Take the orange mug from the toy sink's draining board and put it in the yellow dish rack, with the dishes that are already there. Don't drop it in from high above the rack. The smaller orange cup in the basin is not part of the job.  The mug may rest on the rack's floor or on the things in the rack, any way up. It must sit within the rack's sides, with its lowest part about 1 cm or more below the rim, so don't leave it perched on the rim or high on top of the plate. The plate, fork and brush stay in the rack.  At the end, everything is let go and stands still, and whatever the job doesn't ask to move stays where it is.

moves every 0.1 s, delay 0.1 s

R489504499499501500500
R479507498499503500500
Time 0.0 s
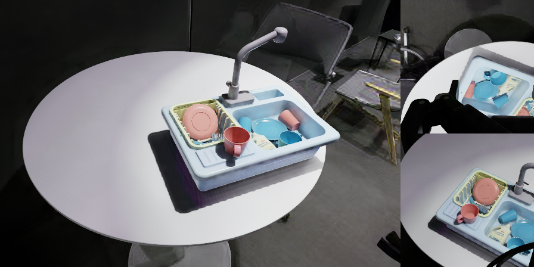C541 R609549366483598502430489430088e657463253

R459514497498505499490
R443520497498507499490
R430526497497508499485
R424530497496510499493
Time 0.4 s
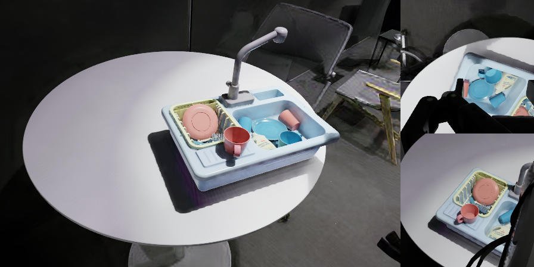C541 R598552364484599501427489432077e654463256

R422531499496511499487
R422530501496511499493
R422530503496511499487
R421530503495511499493
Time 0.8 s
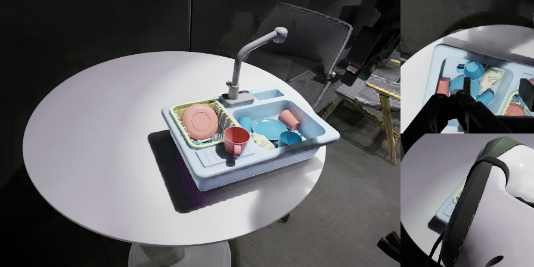C541 R575562361486599499421488439062e644463264

R421532504495511499487
R421534505495511499493
R428533505496510499489
R435531506496510499495
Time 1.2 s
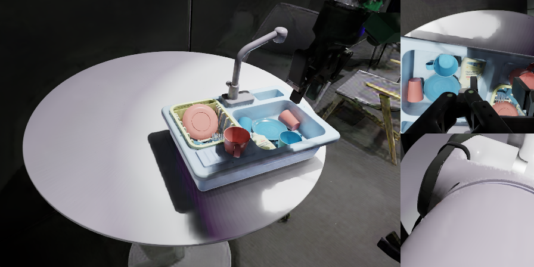C541 R553572358487599496416487448048e631466273

R448525506497508500493
R458519507498506500500
R471512507498504501500
R479506506499503501500
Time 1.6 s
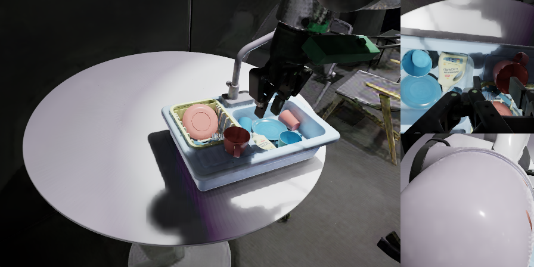C541 R539581358489599494413488453041e621470279

R486502505499503501500
R490499504
R492498503
R493498502
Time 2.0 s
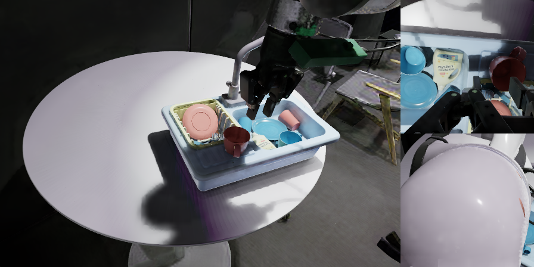C541 R537582359489599494412488454041e619472281

R494499501
R495499501
R496500500
hold
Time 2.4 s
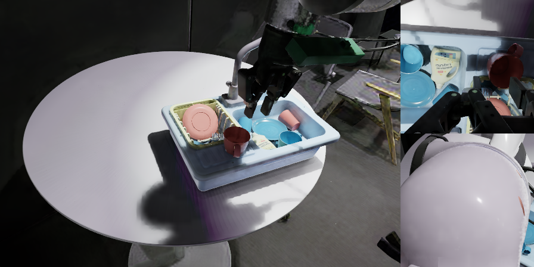C541 R535582359488599494412487455041e618472282

hold
hold
R502499499
R502499499
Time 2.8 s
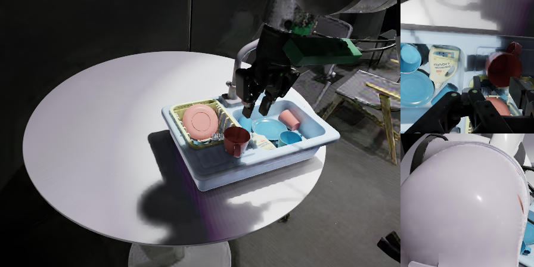C541 R534582360488599494411486456041e618472282

R502499499
hold
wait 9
R499515499500503500500
R498530499500506500500
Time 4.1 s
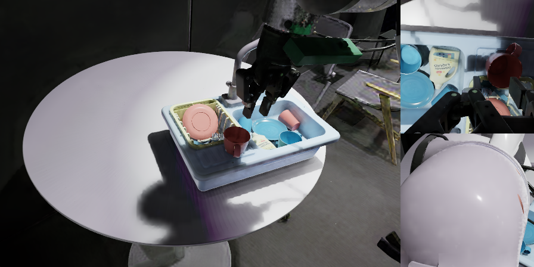C541 R535582359488599493411486456041e617472282

R496541498500506500500
R494548499501505501500
R493540499502503501500
R493530499
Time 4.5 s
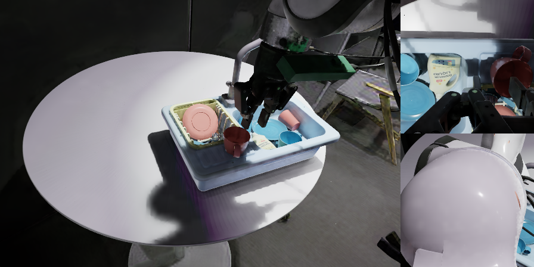C541 R535591359488599493409486460041e615474284

R493517499
R494509499
R495505499502501501492
R495505499501501501492
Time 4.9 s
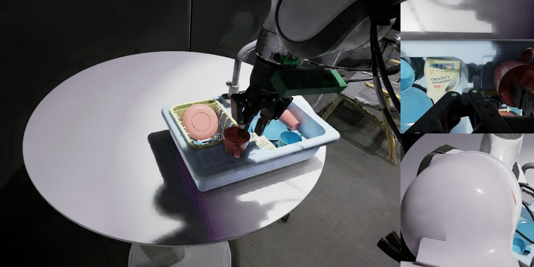C541 R534595359488599493409487461040e613475285

R495505499501501501485
R496505499501500501490
R498505499501500500470
R500504499501500500477
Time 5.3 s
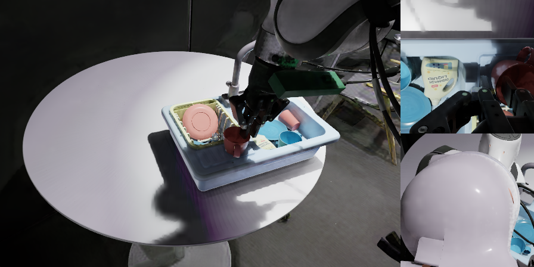C541 R533596359487599494409486462021e613476285

R500503500500500500481
R501501501500500500491
R501500501500500500495
R501500501500500500495
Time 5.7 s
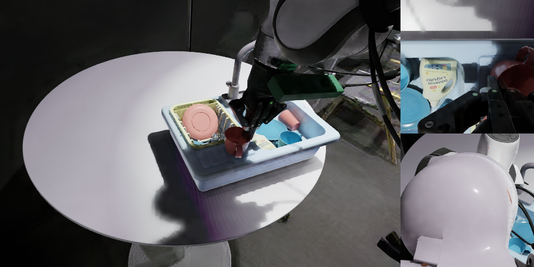C541 R533597358487599494409486462005e613476285

R501492501500500500495
R501485501
R496478505500498500495
R491471510500496499495
R479472522500491498495
R468477534500486497495
